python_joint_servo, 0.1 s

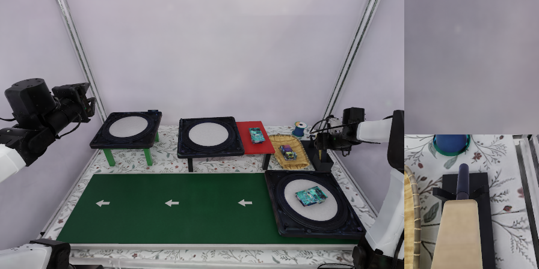R joints -15 109 70 -9 -8 -8, 483 -499 92, 67 -3 -74, -6 -100 -1, 69. L joints -9 57 56 -1 -6 -91, 359 354 404, 100 -7 -2, 2 0 100, 41. Camera -200 -4 667, 80 3 -60, 2 -100 -2
right.servo_j([-0.255, 1.907, 1.216, -0.162, -0.137, -0.136])
right.gripper.move(0.069)
left.servo_j([-0.155, 0.999, 0.985, -0.009, -0.096, -1.581])
left.gripper.move(0.041)

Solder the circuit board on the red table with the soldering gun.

right.servo_j([-0.240, 1.925, 1.242, -0.142, -0.143, -0.146])
right.gripper.move(0.068)
